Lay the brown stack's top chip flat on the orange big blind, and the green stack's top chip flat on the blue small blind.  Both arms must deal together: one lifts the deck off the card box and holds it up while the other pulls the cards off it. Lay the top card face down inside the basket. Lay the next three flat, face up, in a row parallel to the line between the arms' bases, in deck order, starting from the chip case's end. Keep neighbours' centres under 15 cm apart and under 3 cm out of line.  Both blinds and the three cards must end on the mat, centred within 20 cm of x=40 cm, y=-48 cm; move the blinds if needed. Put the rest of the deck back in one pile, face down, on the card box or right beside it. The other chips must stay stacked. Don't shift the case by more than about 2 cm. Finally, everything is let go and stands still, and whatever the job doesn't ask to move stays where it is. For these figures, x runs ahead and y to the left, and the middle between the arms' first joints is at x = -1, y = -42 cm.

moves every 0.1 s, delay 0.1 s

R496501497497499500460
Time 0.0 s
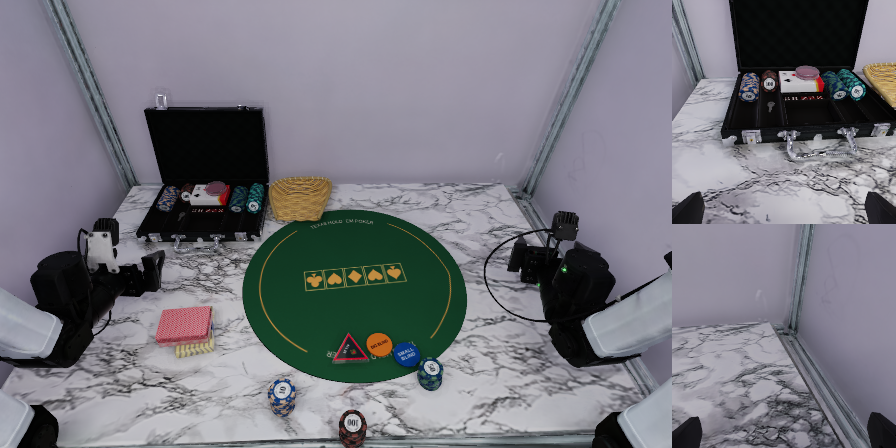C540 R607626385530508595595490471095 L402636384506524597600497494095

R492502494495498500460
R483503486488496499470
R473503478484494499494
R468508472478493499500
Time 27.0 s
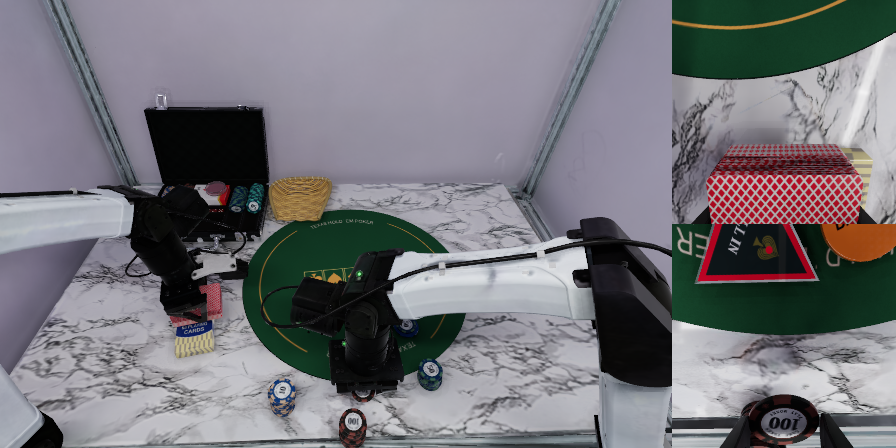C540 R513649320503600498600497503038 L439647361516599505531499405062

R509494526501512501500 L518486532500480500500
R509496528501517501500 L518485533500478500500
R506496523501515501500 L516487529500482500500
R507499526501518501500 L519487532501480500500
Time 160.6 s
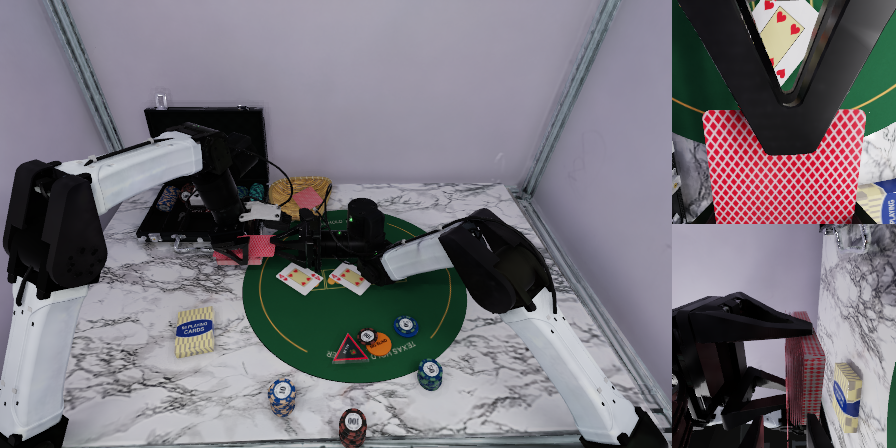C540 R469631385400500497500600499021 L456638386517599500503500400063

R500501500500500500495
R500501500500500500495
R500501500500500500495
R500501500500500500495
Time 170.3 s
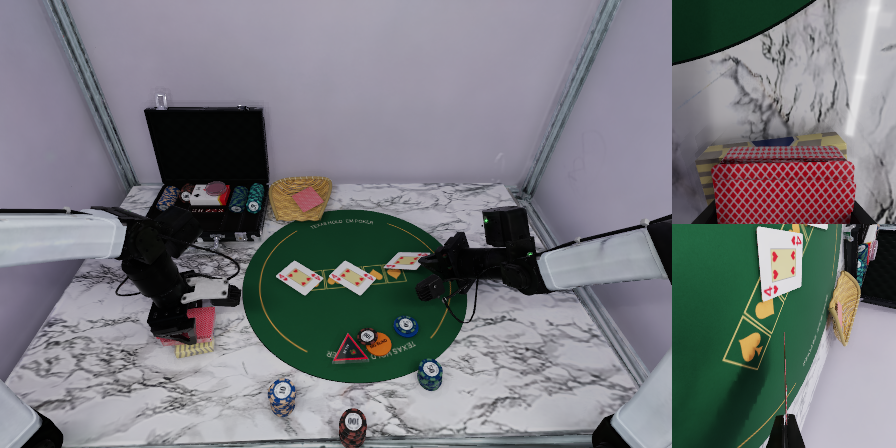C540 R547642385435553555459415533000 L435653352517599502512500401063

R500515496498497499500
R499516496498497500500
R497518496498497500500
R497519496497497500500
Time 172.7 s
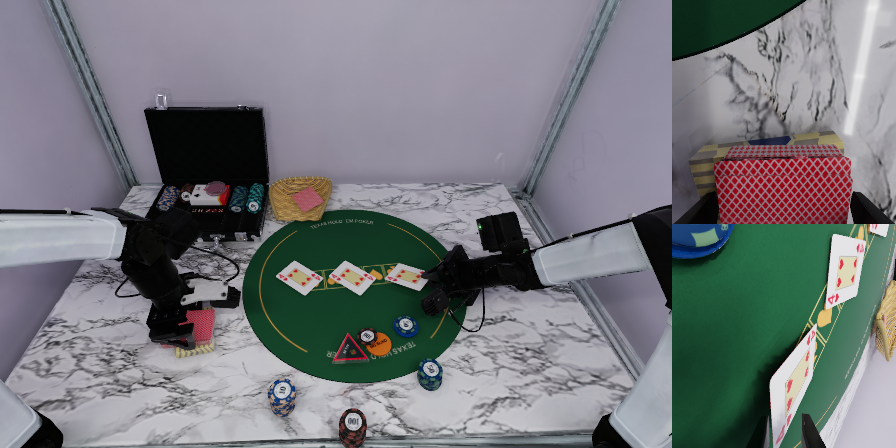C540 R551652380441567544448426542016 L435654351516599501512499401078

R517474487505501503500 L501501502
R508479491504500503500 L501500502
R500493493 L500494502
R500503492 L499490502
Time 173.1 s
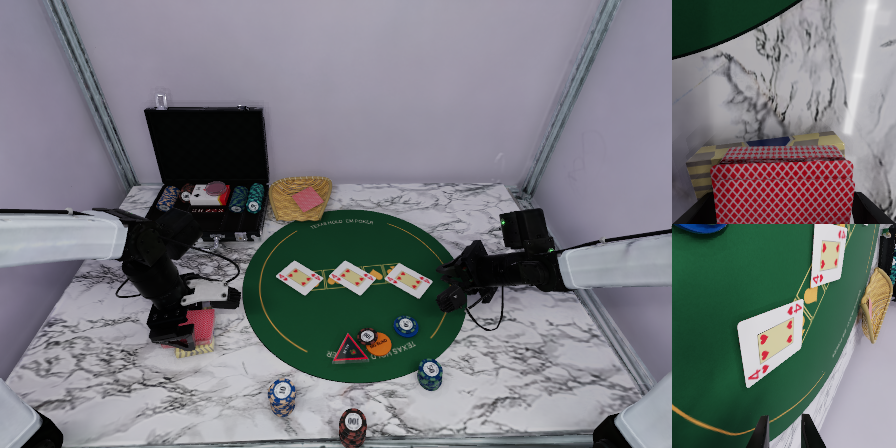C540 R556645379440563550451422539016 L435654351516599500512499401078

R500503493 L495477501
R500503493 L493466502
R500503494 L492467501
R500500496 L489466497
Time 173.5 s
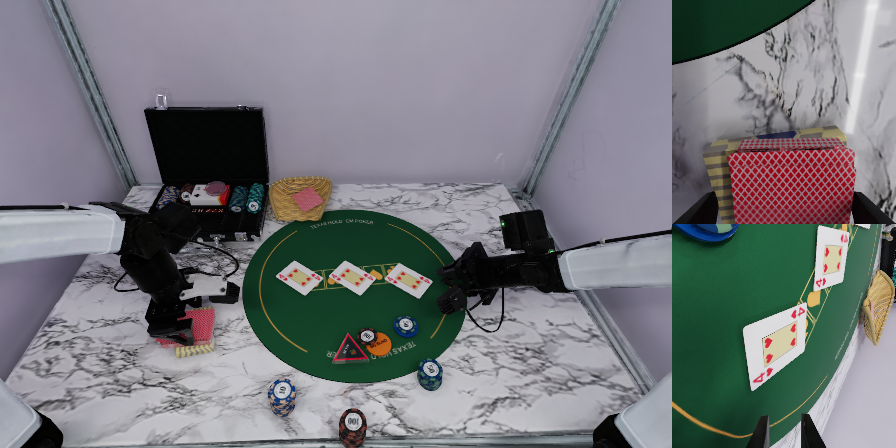C540 R557646378440564548451423540016 L434649353517599502512500401078

R500498498 L487471493
R499496500 L486473492
R499496501 L488474493
R499498501 L491476494
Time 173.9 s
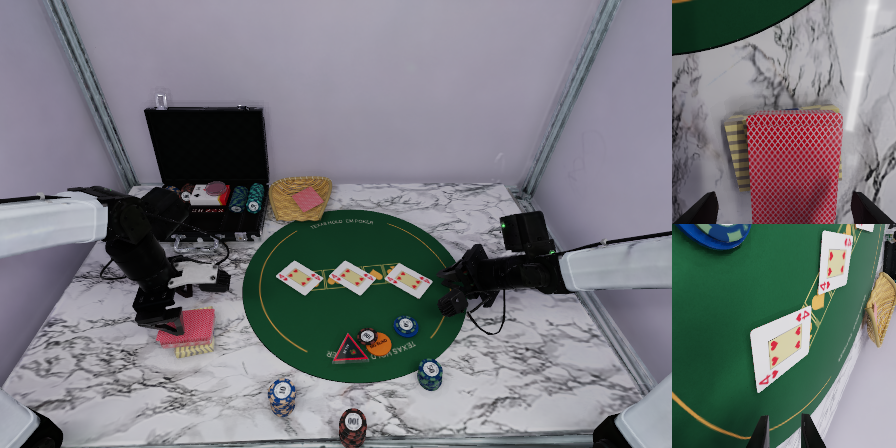C540 R557646377440564548451423541016 L432644353516599502512500401078

L493480494
L493481494
L493482494
L493481495
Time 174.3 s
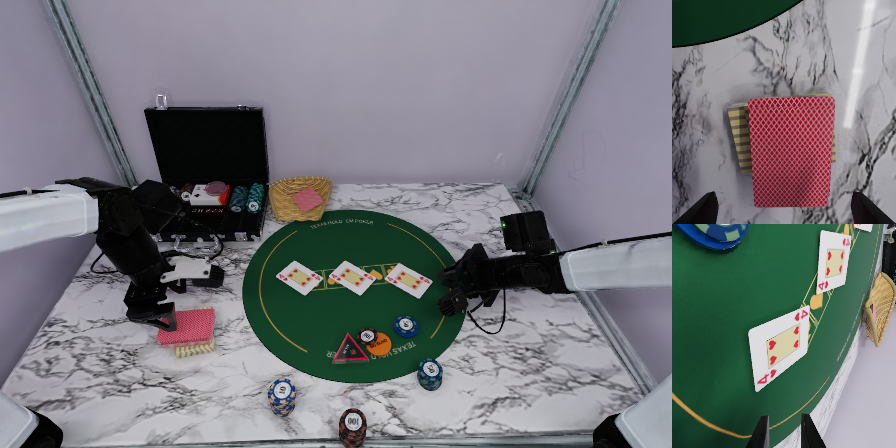C540 R557646377440564548451423540016 L430641352516599501511499401078

L494481496
L495483496
L496486496
L498488496
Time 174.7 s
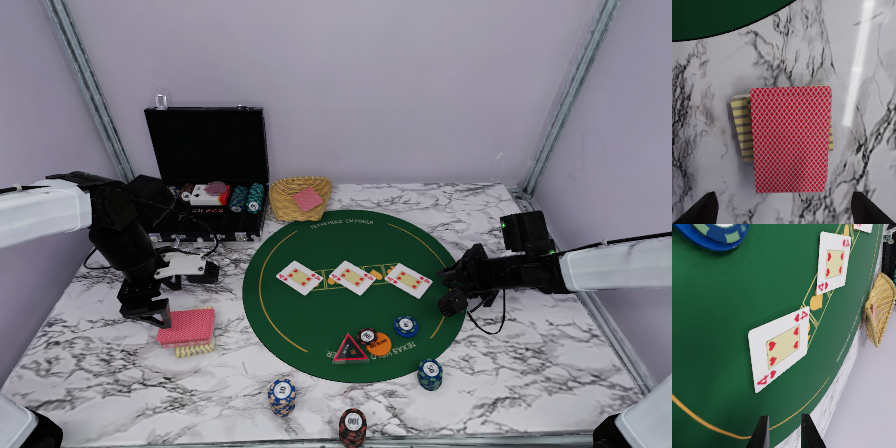C540 R556646377440564548451423540016 L428639352516599501511499401078

L499489496
L499489497
L499489497
L499490498
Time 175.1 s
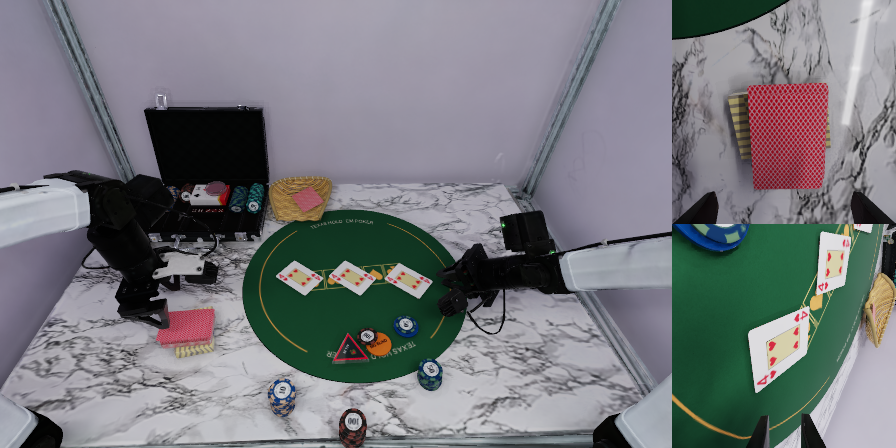C540 R556646377440564548451423540016 L428637352516599501511499401078

L500493498
L501498498
hold
hold
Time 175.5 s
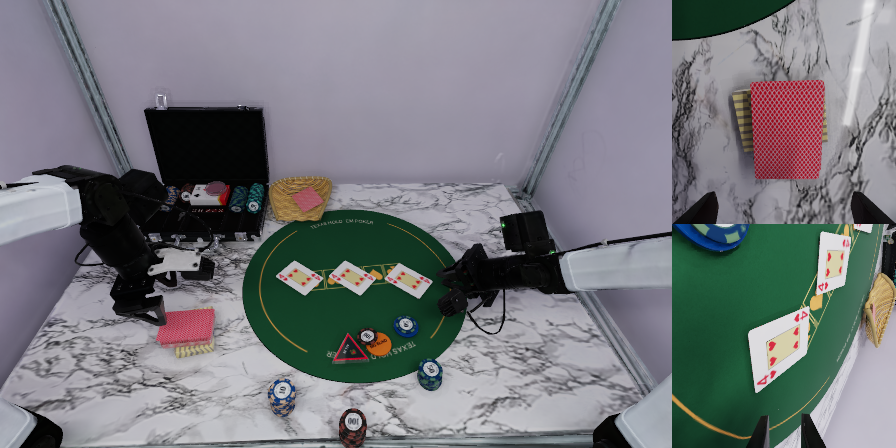C540 R556646377440564548451423540016 L427635351516599502512500401078

hold
hold
R497500498499500498537
R493500496497501496537
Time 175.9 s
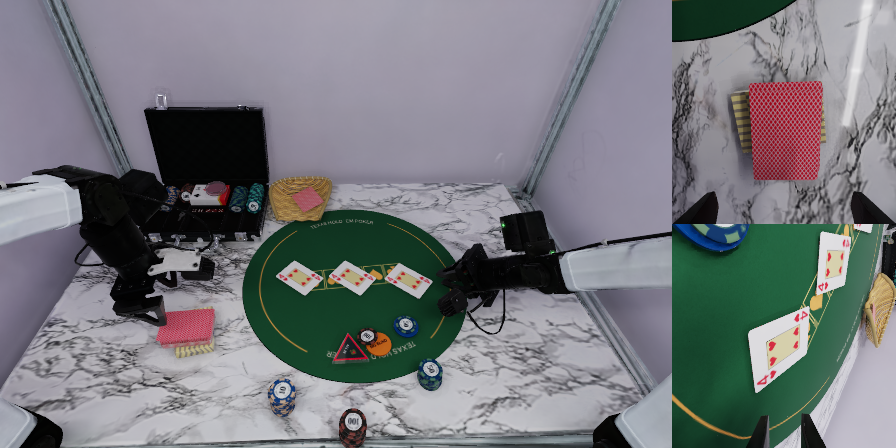C540 R556646377440564548450423540029 L428635351517599502512500401078

R484499489492503492524
R478499485488505487500
R474496482485508483500
R475496480483511481500
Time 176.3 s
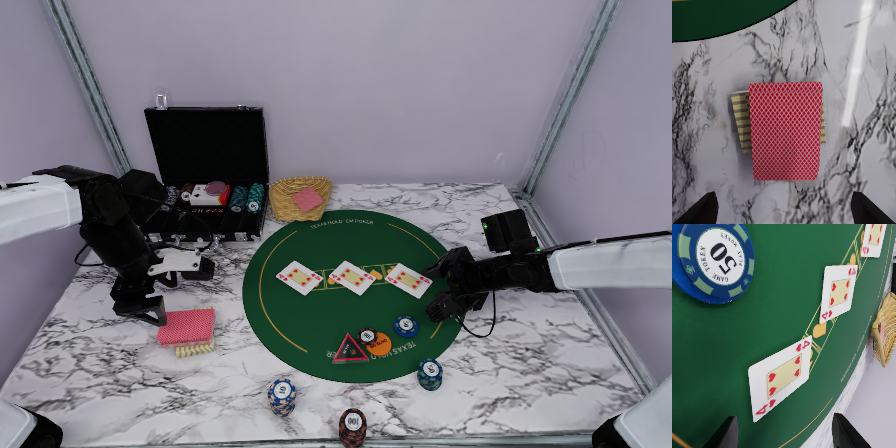C540 R546645372443571541443430543053 L428635351517599502512500401078

R480500477481514479500
R483505475479515477500
R486512473477516475500
R487516471476516473500
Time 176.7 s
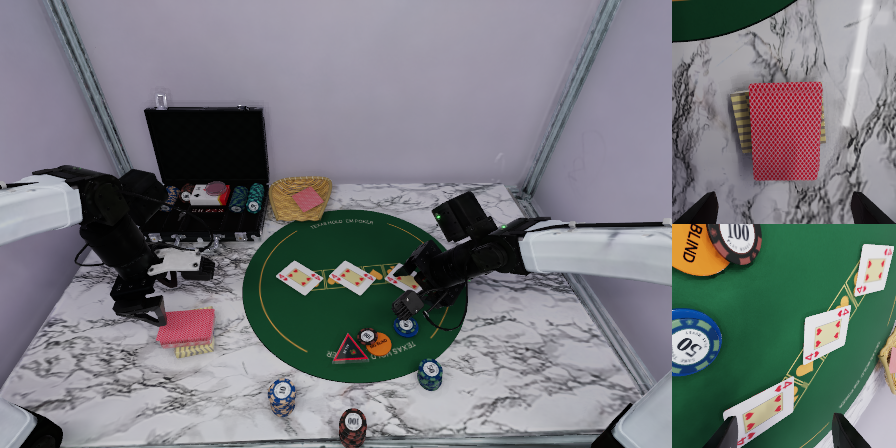C540 R533641366456584533435446553053 L428635351517599502512500401078

R488515469476515473500
R490512470478515473500
R501510477483513478500
R504509478485512479500
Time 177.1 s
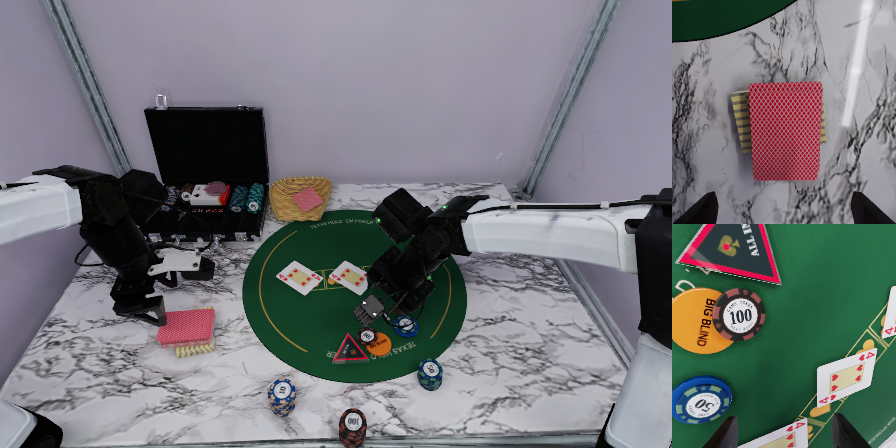C540 R522643359474595518431469566053 L428635351517599502512500401078

R507508480486511480500
R501505482487509482500
R501506484490507484500
R506508484491506485500
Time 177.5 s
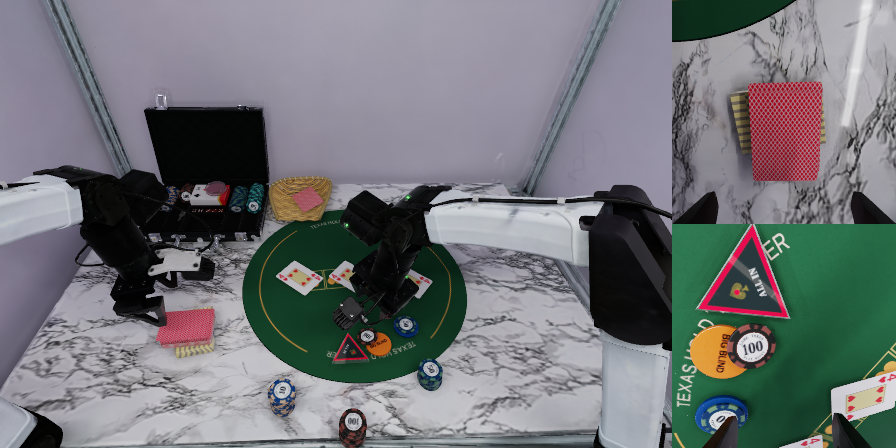C540 R519643356485598511432482571053 L428635351517599501512499401078

R509508487492506486500
R508508490493506488500
R507508491494505489500
R507508492494505489500
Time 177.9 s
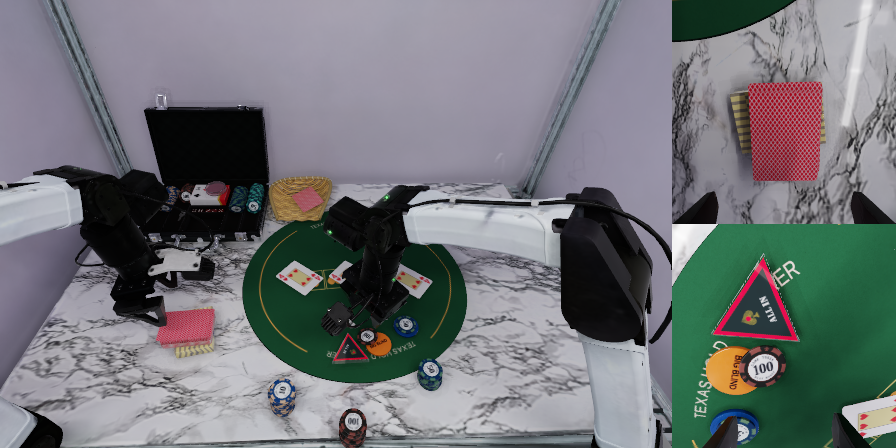C540 R516645352492600504434492574053 L428635351517599501512499401078

R508509494496504490500
R508510496497503491500
R511509496498503492500
R511507497498503493500
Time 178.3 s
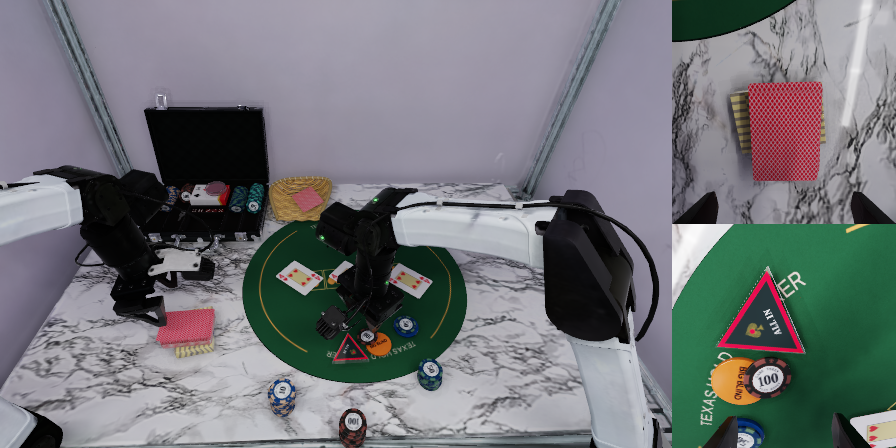C540 R515646351495600502434495575053 L428635351517599501512499401078

R511506498498502493500
R511505498498502493500
R511505498499502493500
R510505498499502494500
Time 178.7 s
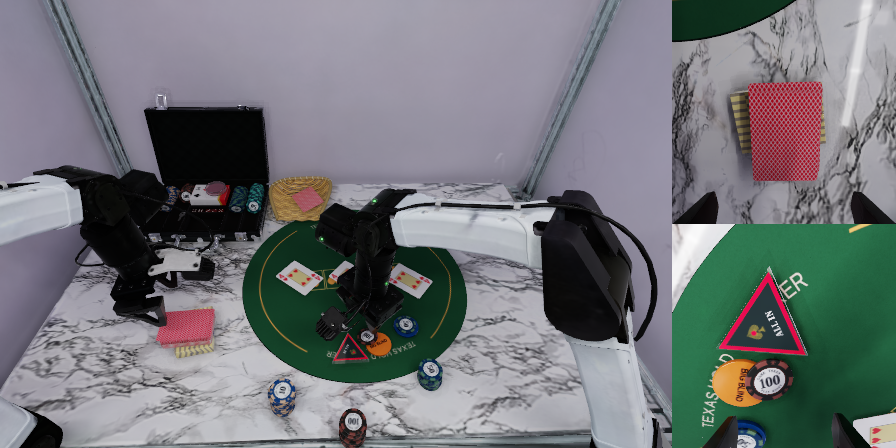C540 R516647351496600501435497576053 L428635351517599501512499401078

R509504499499502495500
R506502500499501496500
R504501500
R502500501
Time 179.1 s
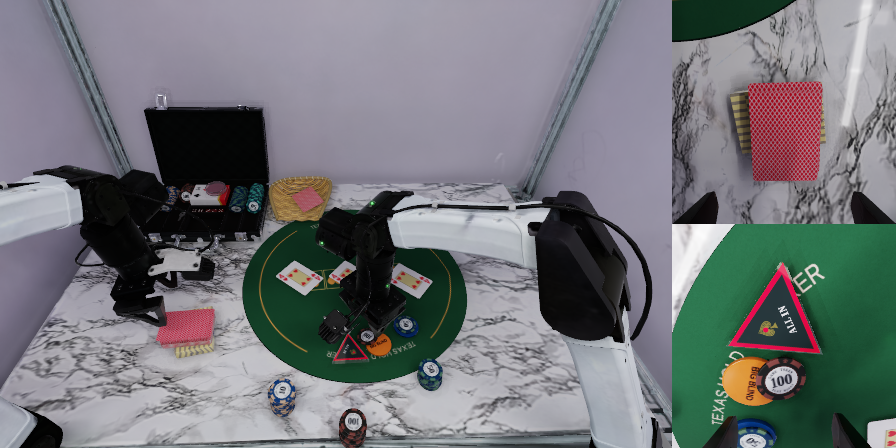C540 R518648350501600500436501577053 L428635351517599501512499401078

hold
hold
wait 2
R499500501500503501495
R499501501499507500495
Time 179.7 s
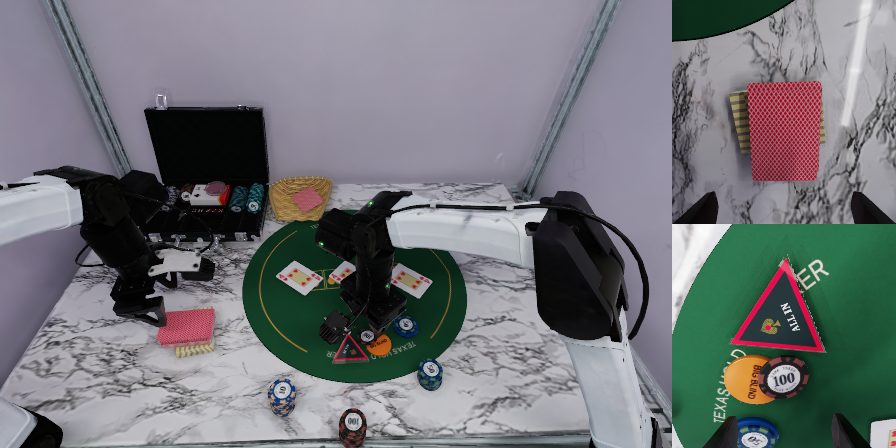C540 R518648350501600500436501577052 L428636351517599501512499401078

R499504501498514500500
R500506500497519499500
R500509500496523499500
R500510499495525498500
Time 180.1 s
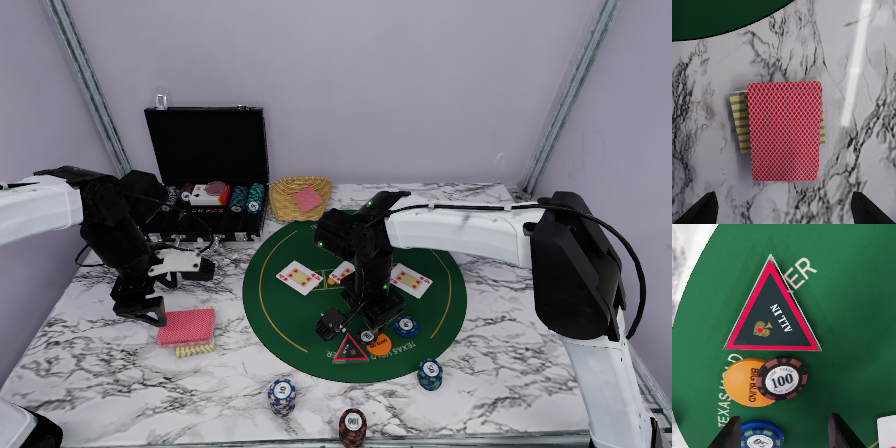C540 R518649350502600499447502585049 L428636351517599501512499401078

R499510499495526499500
R499509499494527499500
R500509498494527500500
R499509498494527500500
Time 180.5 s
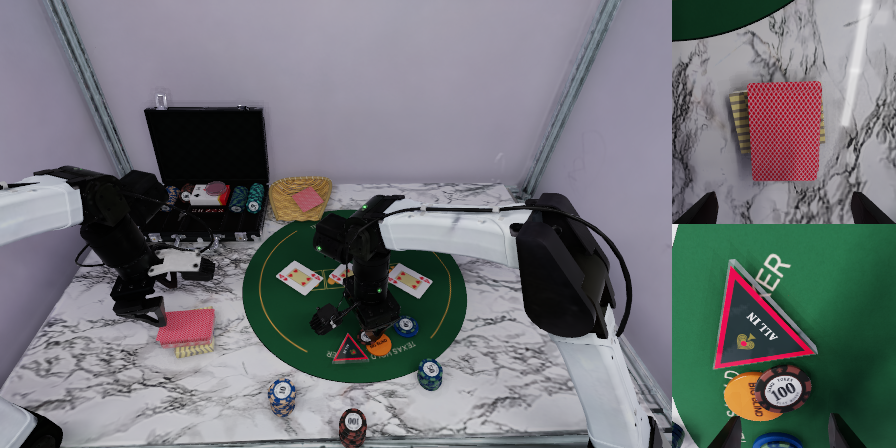C540 R518652350504600496465505593049 L428636351517599501512499401078

R499510498495521500500
R499511497496515501500
R498512497496510501500
R498511498497507501500
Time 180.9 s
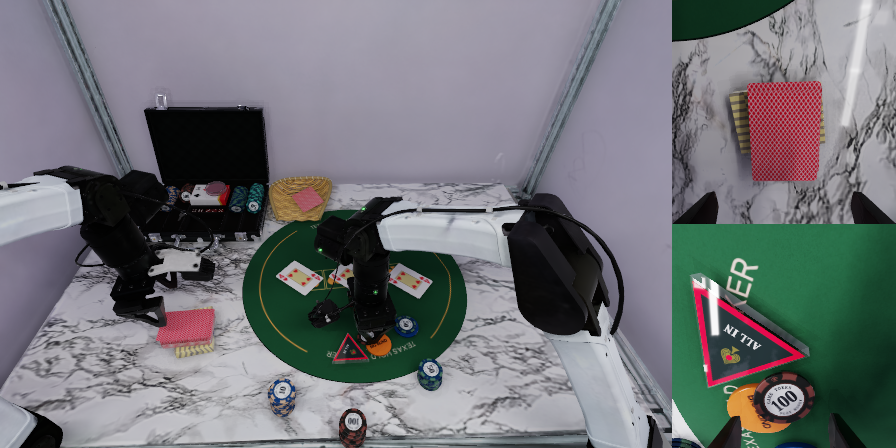C540 R518654350504600493484508598049 L428636351517599501512499401078

R499513498497504501500
R500515497497503501500
R500513497498502501500
R501512497497502501500
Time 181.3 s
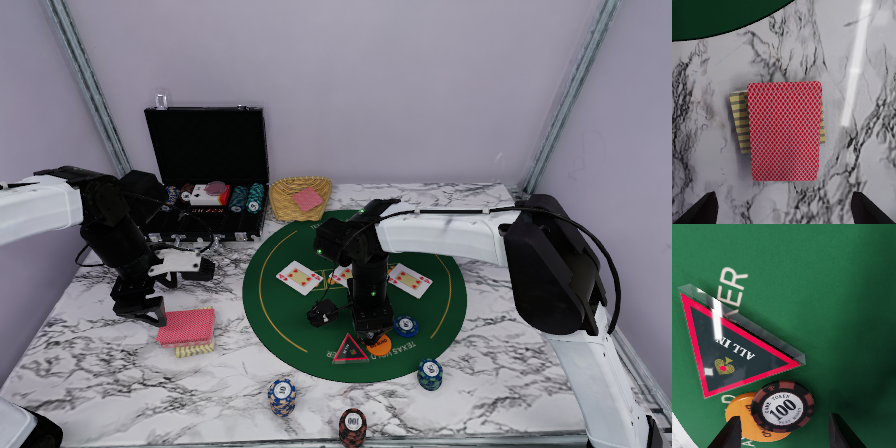C540 R518655350504600492486508599049 L428636351517599501512499401078

R501509497497501501500
R500509497
R501509497
R501508497
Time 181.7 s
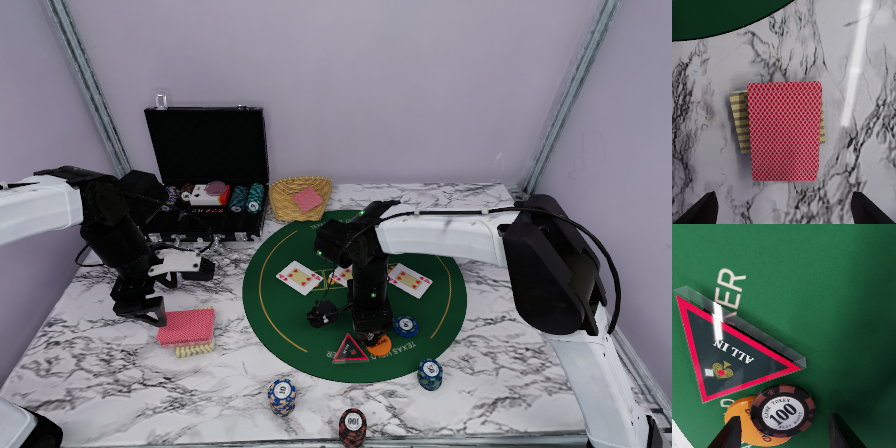C540 R518656350503600492487508599049 L428636351517599501512499401078

R501508498
R501505498
R500502499
hold
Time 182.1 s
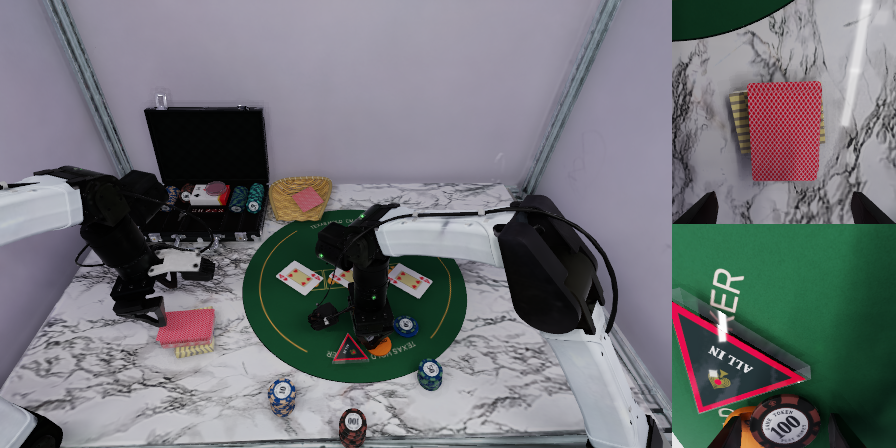C540 R518658349503599490488511599049 L428636351517599501512499401078

hold
hold
R500499500501500500487
R500499500501500500487
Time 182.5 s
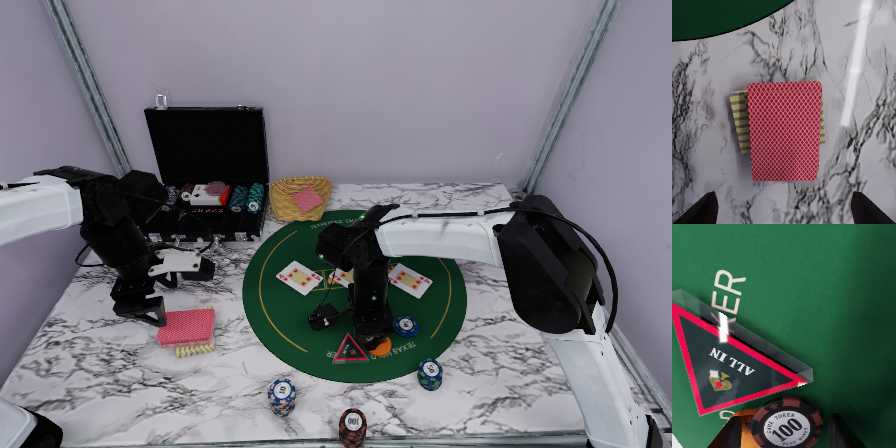C540 R518658349503599489488511599044 L428636351517599501512499401078

R500499500501500500491
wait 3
R500496501501500500507
R501493501
R504491498503500503500
R506489496505500506500
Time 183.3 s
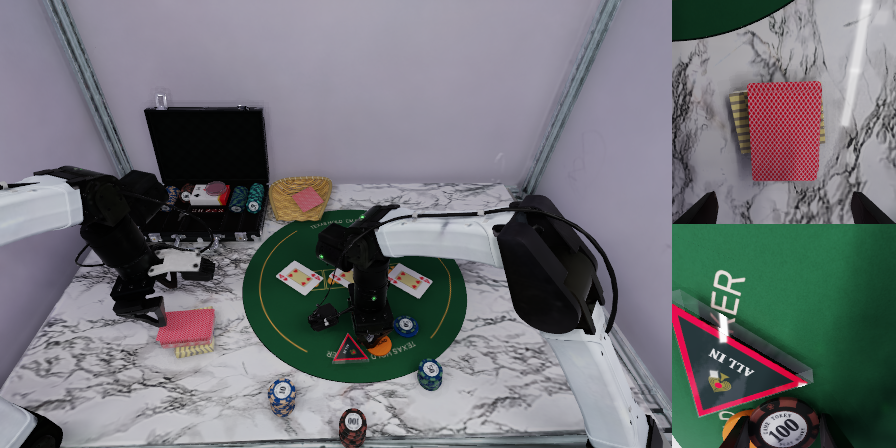C540 R518658349502599490488511599039 L428636351517599501512499401078

R506489496504500505500
R504489498505500507500
R500491501506500508500
R502491499507500510500
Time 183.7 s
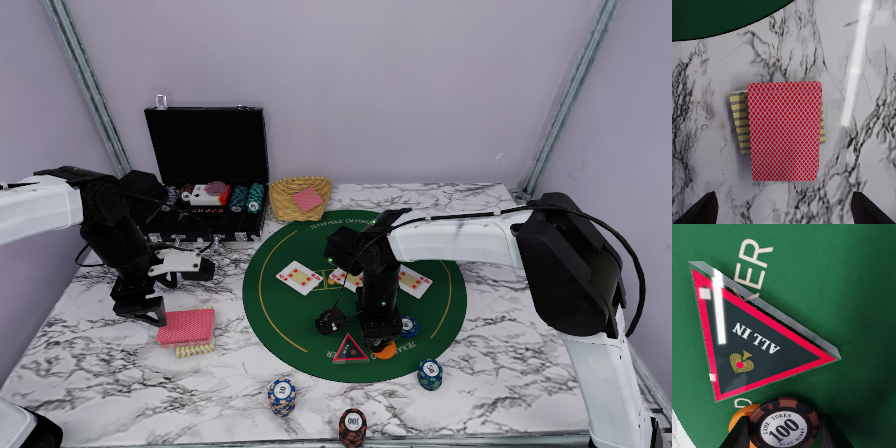C540 R521658346500600492487508599039 L428636351517599501512499401078

R502490499507500510500
R499490502507500509500
R496491504506500509500
R496492505506500509500
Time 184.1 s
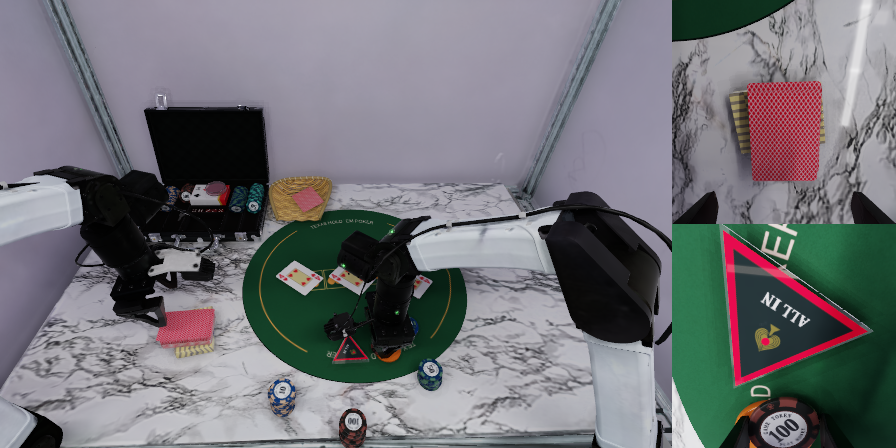C540 R524658344495600496487503599039 L428636351517599501512499401078

R495492505505500508500
R495492505504500506500
R495492506503500504500
R494492506502500504500
